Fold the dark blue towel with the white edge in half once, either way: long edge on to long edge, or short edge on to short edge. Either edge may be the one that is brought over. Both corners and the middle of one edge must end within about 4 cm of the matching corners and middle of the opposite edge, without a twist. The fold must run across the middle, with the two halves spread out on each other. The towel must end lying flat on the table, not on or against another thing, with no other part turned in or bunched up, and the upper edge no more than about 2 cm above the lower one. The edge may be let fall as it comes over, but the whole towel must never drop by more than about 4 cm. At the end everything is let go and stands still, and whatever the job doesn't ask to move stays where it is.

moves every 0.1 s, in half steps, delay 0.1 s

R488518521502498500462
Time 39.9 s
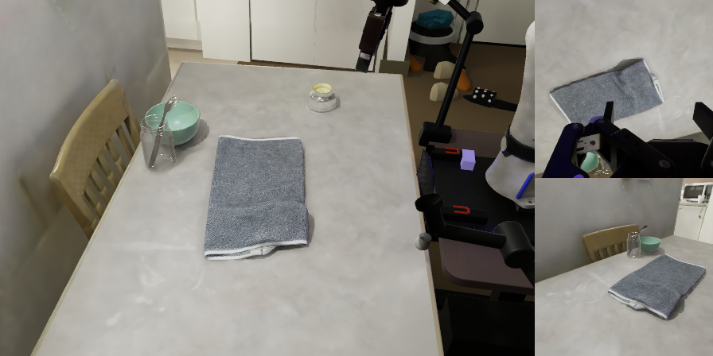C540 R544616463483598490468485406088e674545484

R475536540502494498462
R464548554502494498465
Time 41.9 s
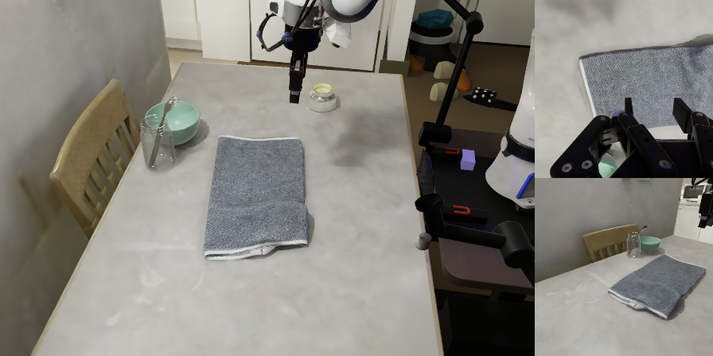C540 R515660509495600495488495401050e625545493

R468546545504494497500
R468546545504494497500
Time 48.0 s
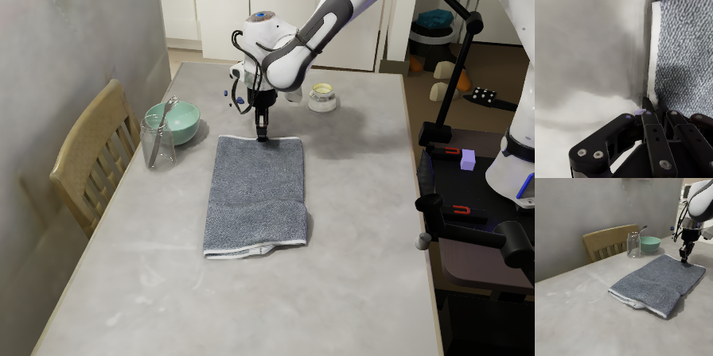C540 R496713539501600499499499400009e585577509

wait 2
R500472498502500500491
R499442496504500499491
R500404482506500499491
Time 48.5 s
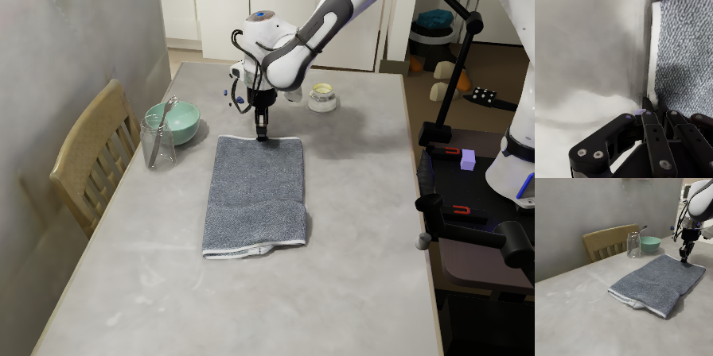C540 R496711539501600499500499400009e586575509

R504390471508500498491
R504396458508500498491
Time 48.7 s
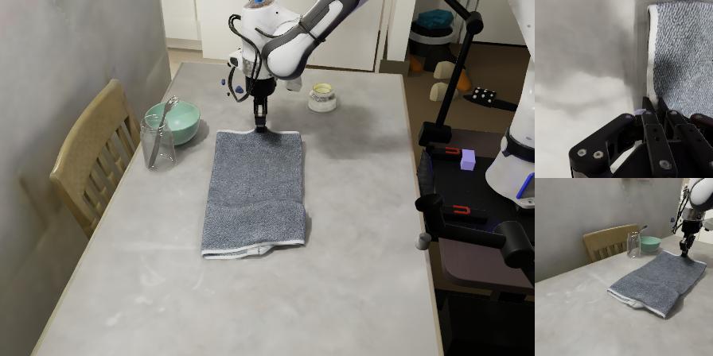C540 R495700537501600501500501400009e589570506

R505404452508502498491
R503412442506502499491
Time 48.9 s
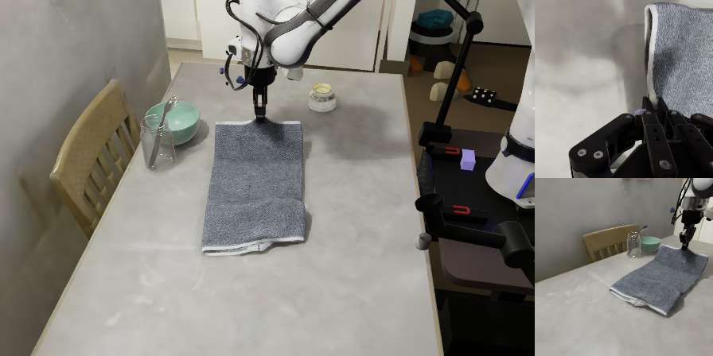C540 R495690532501600504500504400009e594565502

R503414434508502498491
R504424426508502498491
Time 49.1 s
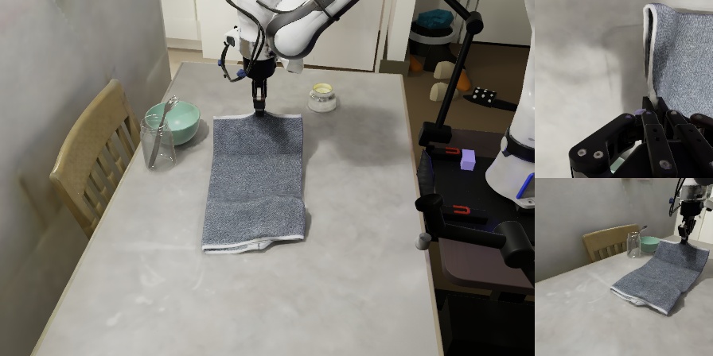C540 R495681526501600506499506400009e597561499

R503428422508500498491
R504446428
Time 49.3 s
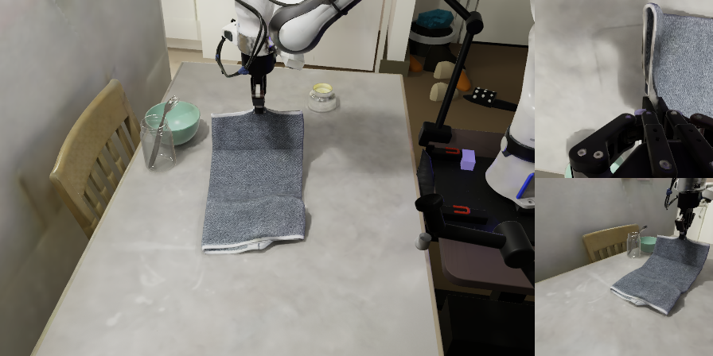C540 R495674517502600509499509400009e601558495

R504458436506502499491
R501468443506502499491
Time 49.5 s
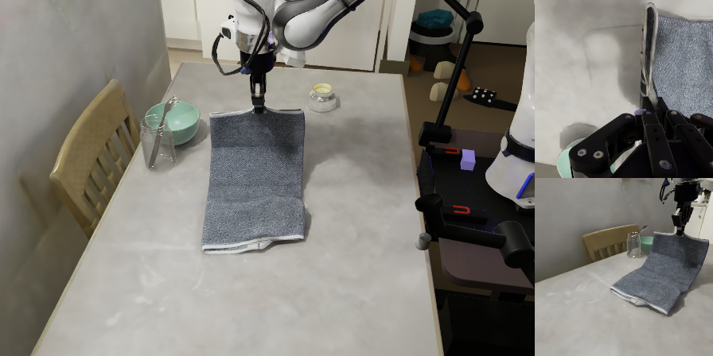C540 R495669510502599510499510401009e603556493

R500472439
R501472434504500501491
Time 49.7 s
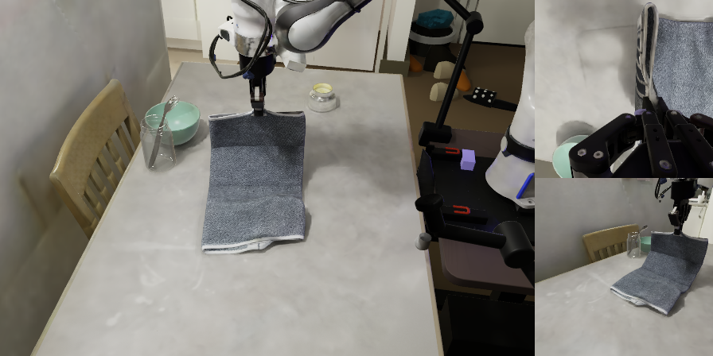C540 R495667503503599512499512401009e604555491

R502478436506500501491
R501488433506502501491
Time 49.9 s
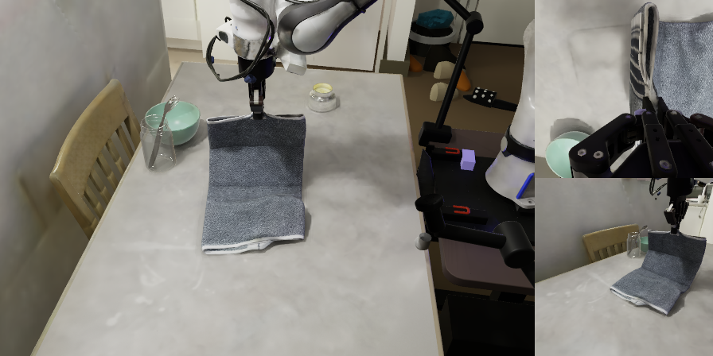C540 R495665496502599513499513401009e605555489

R501494433
R500496437504500499491
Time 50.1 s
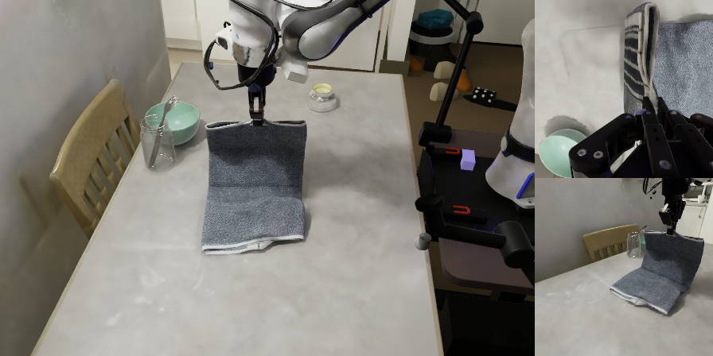C540 R495664488502599515498515401009e605555487

R500504437506500499491
R497510433506502499491
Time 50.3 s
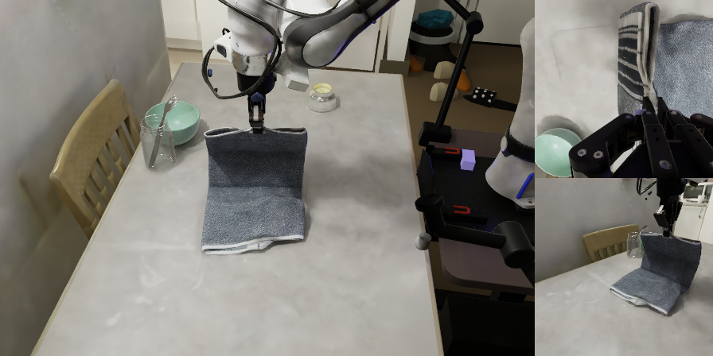C540 R495665482502599516499516401009e604555485

R497516435506502499491
R496520440
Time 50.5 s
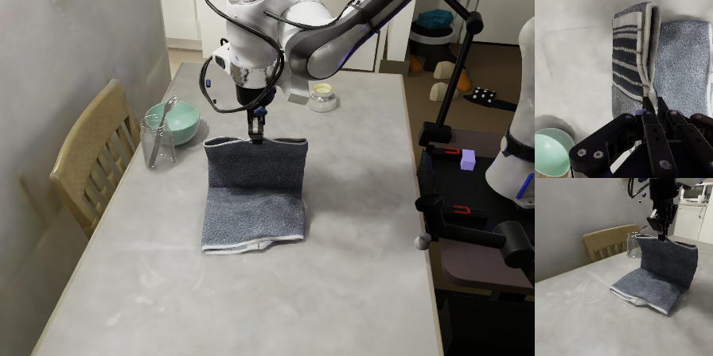C540 R495667474503598518498518402009e603557482

R498524441504500501491
R499528443506500501491
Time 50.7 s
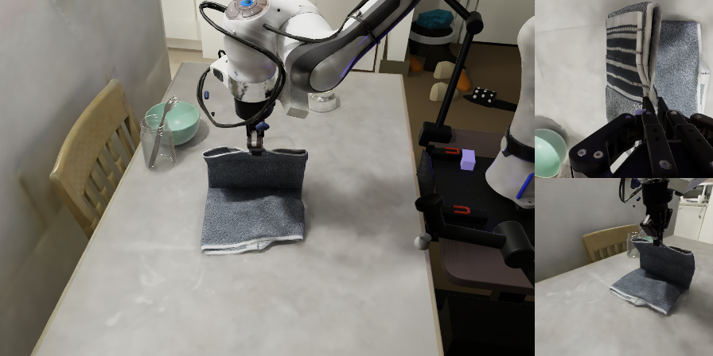C540 R495669468503598519498519402009e601558480

R497534445506502501491
R495538446
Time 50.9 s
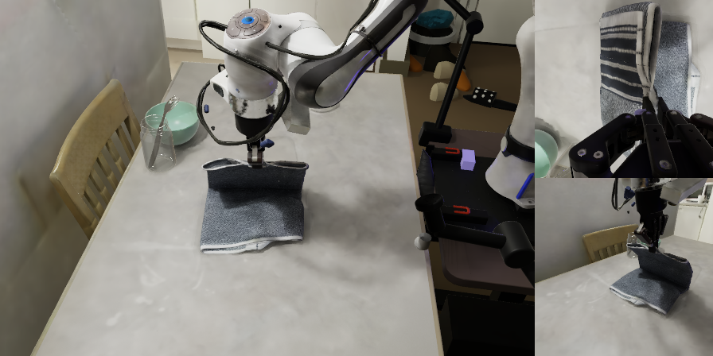C540 R495673461503598521498521402009e599560477

R496540452504500501491
R495542454506500501491
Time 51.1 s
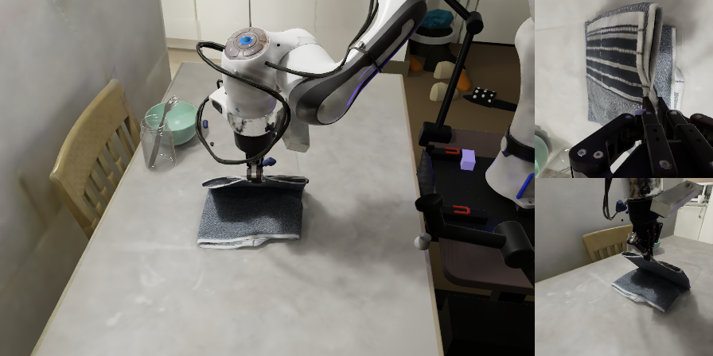C540 R495678456503598522498522402009e596563475

R497544454506502501491
R495546456
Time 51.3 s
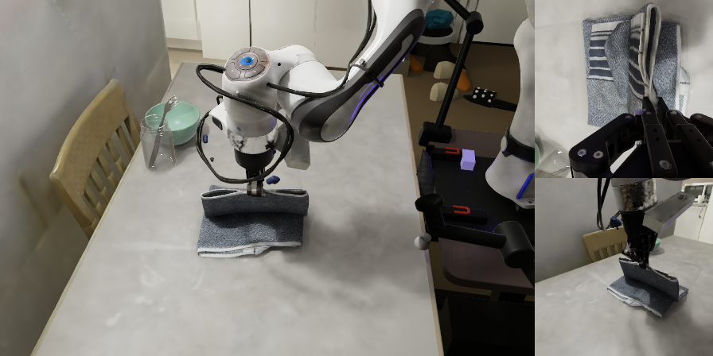C540 R495683450503597524498524403009e594566472

R495550464502500502491
R496554468
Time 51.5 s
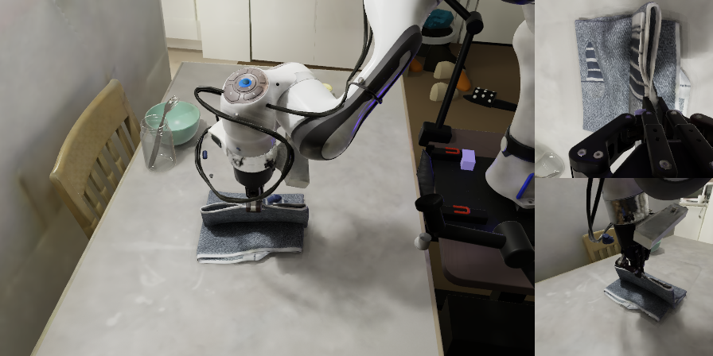C540 R495688446503597524498524403009e591569470

R495558473
R495532483
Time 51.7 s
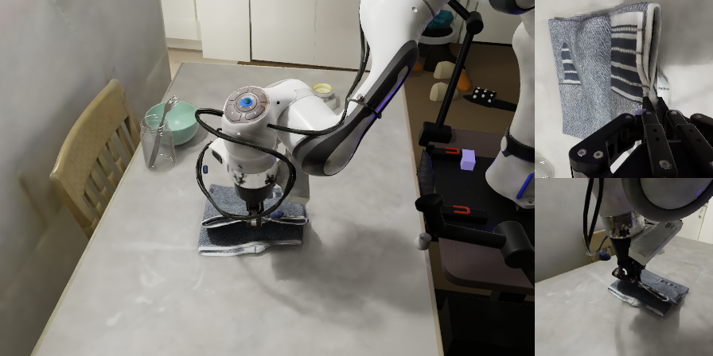C540 R495695442503597525498525403009e589573468

R494520491
R495518495
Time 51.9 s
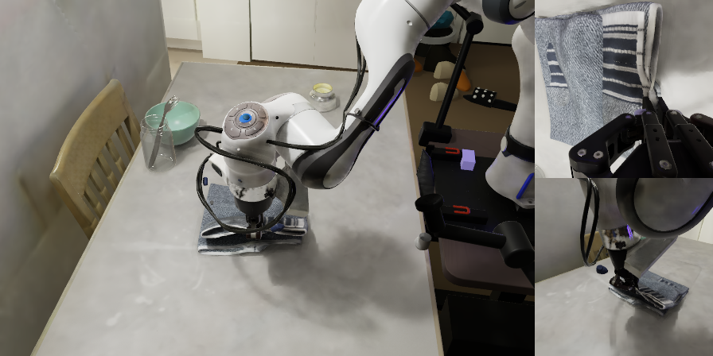C540 R495699440503597525498525403009e588575466

R496528493
R496524493
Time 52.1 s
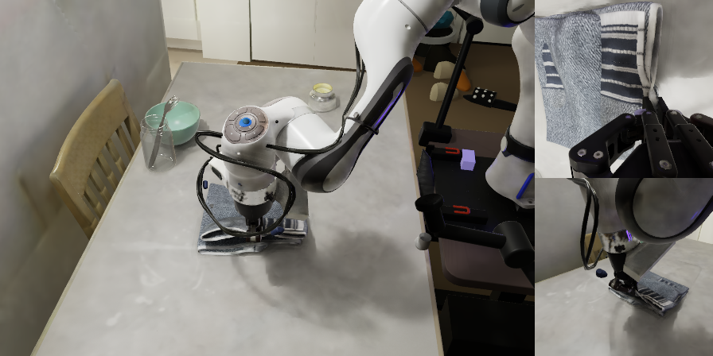C540 R494701440503597525498525403009e587577466

R497514496
R495514497
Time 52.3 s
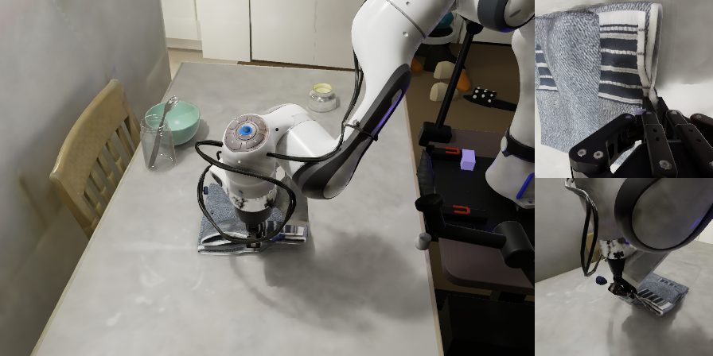C540 R495703439503597525498525403009e586578465

R495516497
R495516497500500502491
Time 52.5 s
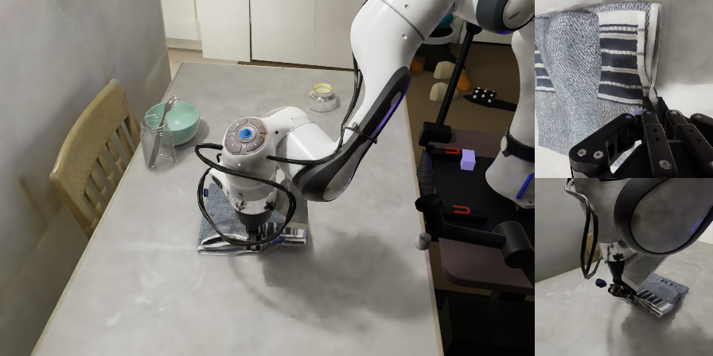C540 R494705439503597525498525403009e586579465

R497514496
R497512496
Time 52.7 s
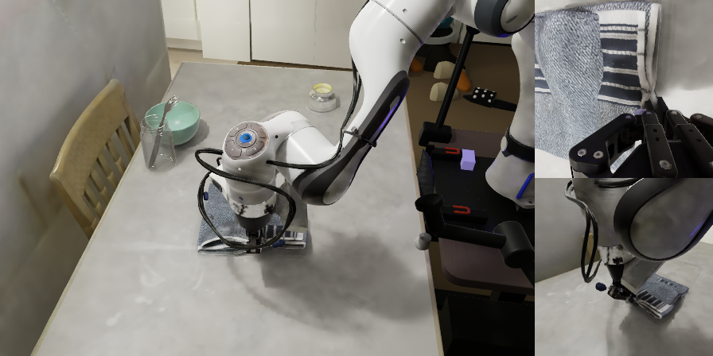C540 R494707438503597525498525403009e585580465

R497506496
R496500499
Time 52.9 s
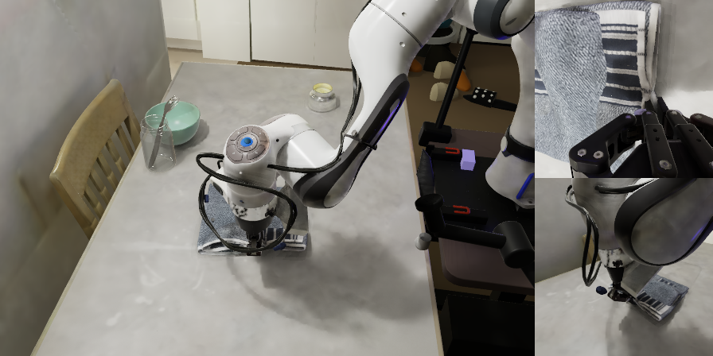C540 R495708438503597525498525403009e585581464

R496496499
R496496499
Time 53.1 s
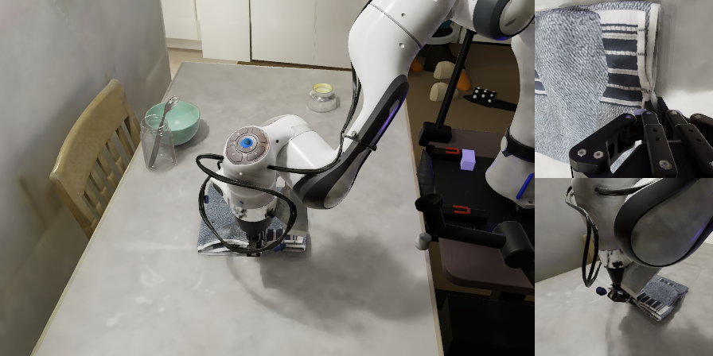C540 R494708438502597525498525403009e585581464

R498498498
R498498498
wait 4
R500498502500502502540
R500496502500502502540
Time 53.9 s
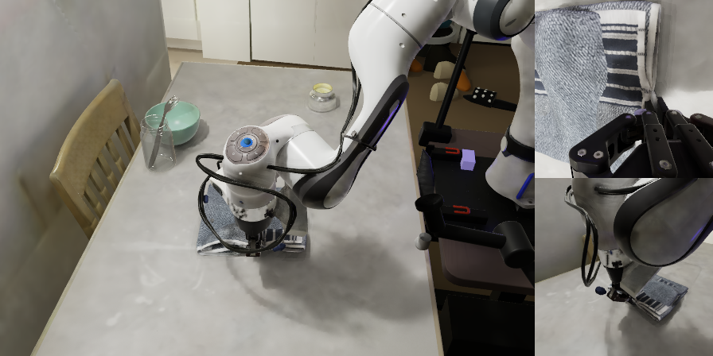C540 R494708438502597525497525403010e585581464

R501470496500500500540
R502442487500500500540
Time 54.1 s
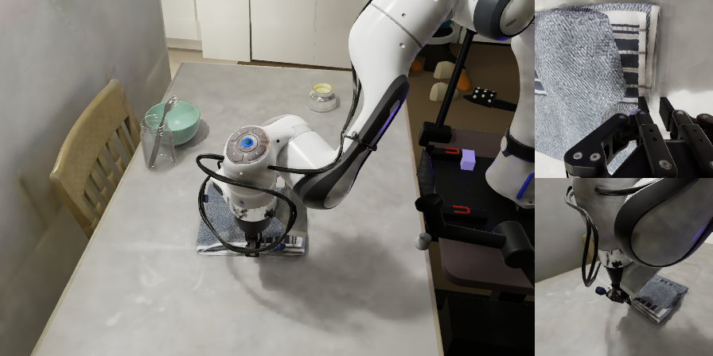C540 R494707438501597525497525403024e585580464

R503422485500500498531
R505426487502500498522
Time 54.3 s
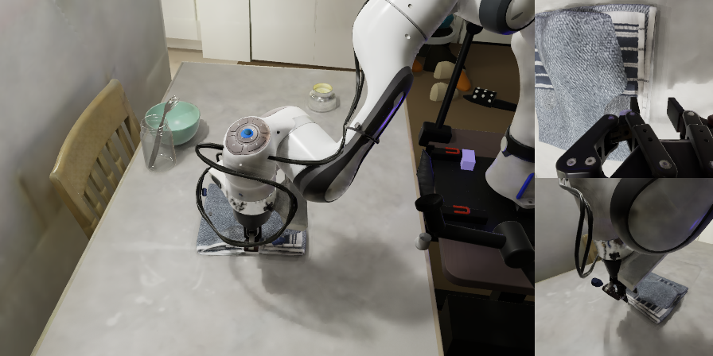C540 R494700436501597525497525403042e587578464

R503420493500500498514
R503404493500500500505
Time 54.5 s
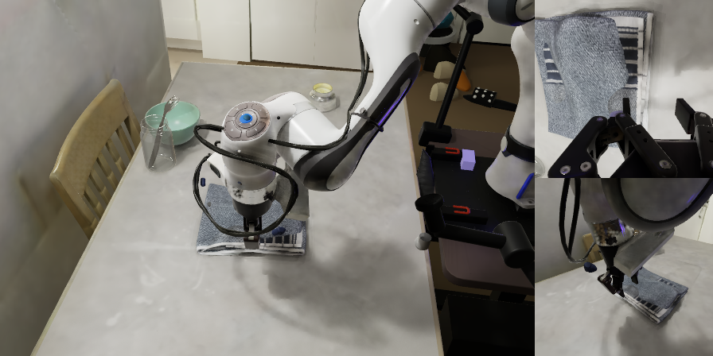C540 R494693435501597525497525403057e589574465

R505432497
R506478499
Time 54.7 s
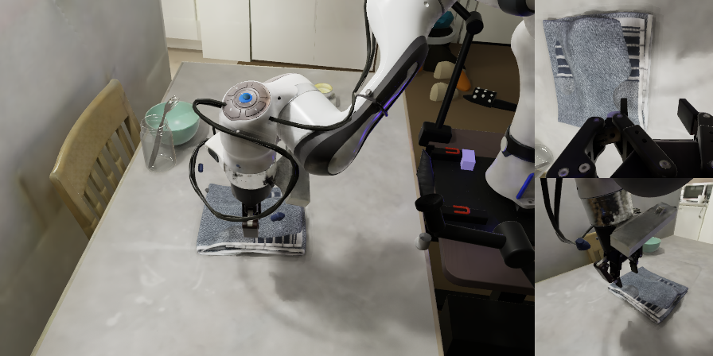C540 R494683434501597525497525403060e591571465

R502516500
R498508502
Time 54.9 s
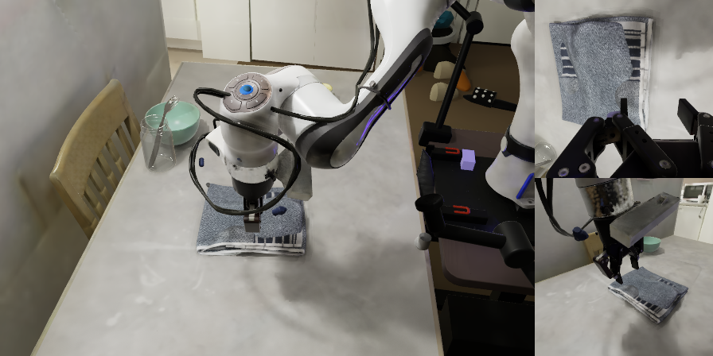C540 R494683434502597525497525403060e592570466

R498490502
R502494502
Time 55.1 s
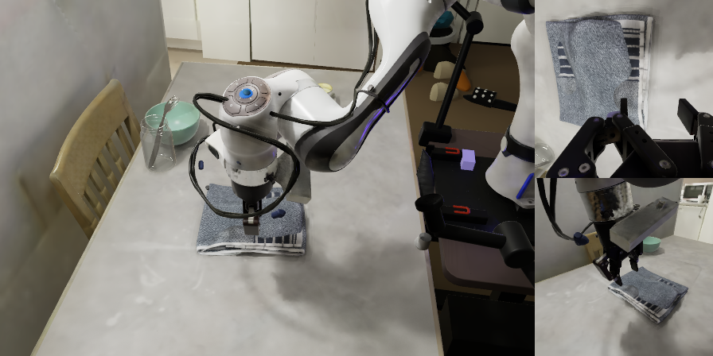C540 R494683434501597525497525403060e592571465

hold
hold
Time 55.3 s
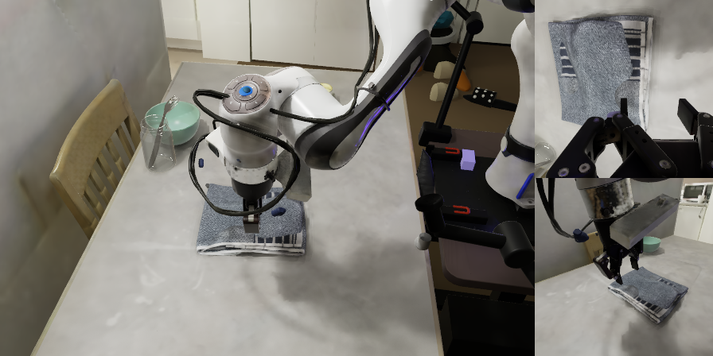C540 R494682434501597525497525403060e592570466

hold
hold
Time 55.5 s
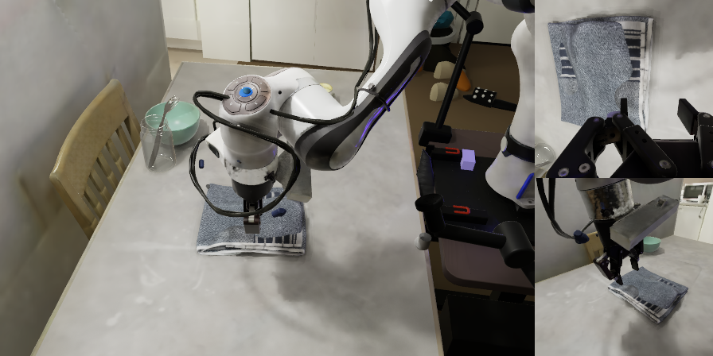C540 R494683434502597525497525403060e592570466

hold
hold
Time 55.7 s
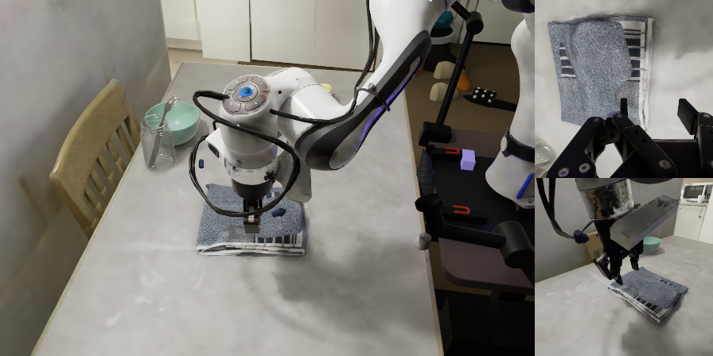C540 R494683434502597525497525403060e592570466

hold
hold
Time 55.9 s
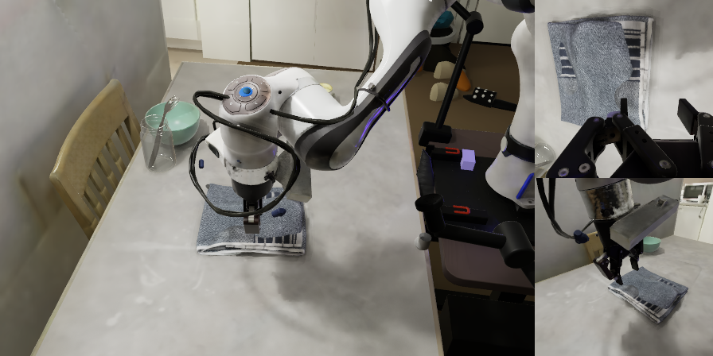C540 R494683434502597525497525403060e592570466

hold
hold
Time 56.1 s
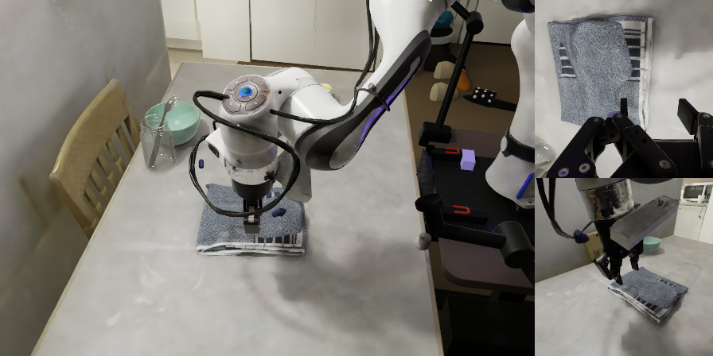C540 R494683434501597525497525403060e592570466

hold
hold
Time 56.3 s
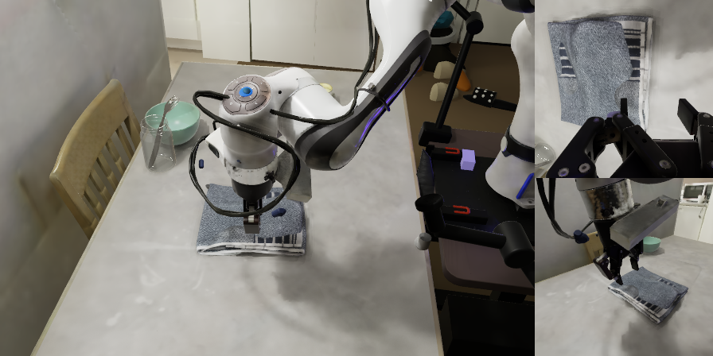C540 R494683434501597525497525403060e592570466

hold
hold
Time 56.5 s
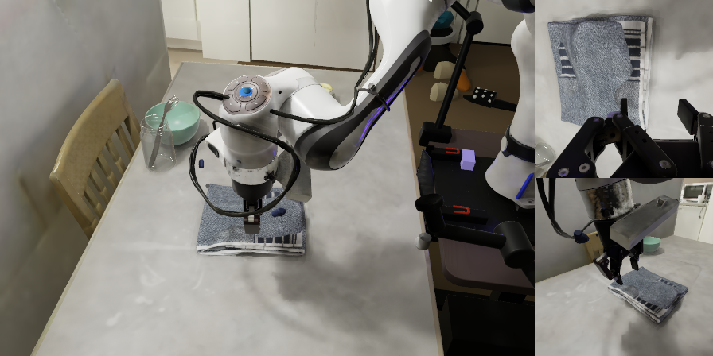C540 R494683434501597525497525403060e592570466

done
